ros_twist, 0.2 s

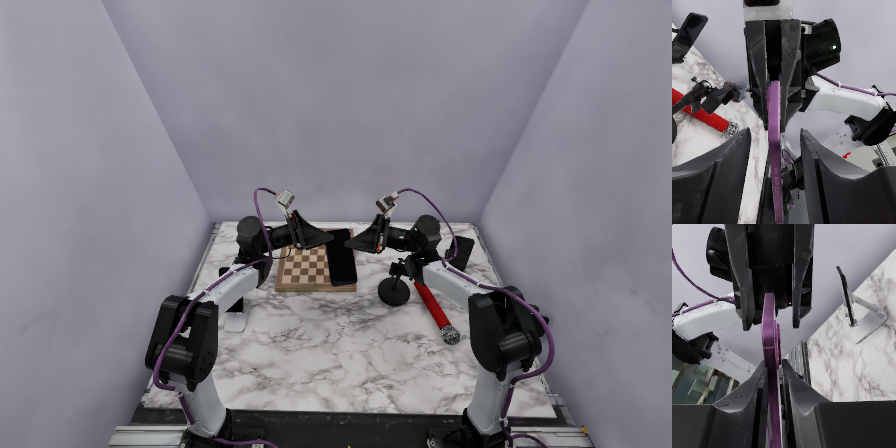R 395 -13 321, 15 98 14, 56 4 -83, 11. L 407 45 333, 27 -95 14, -57 -4 82, 39. Camera -87 21 884, 70 0 -71, 0 -100 -1

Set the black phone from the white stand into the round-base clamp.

right_twist: {linear: {x: 0.000, y: 0.000, z: 0.000}, angular: {x: 0.00, y: 0.00, z: 0.00}}
right_gripper: {position: 0.000}
left_twist: {linear: {x: 0.004, y: -0.002, z: -0.001}, angular: {x: 0.00, y: 0.01, z: 0.01}}
left_gripper: {position: 0.000}
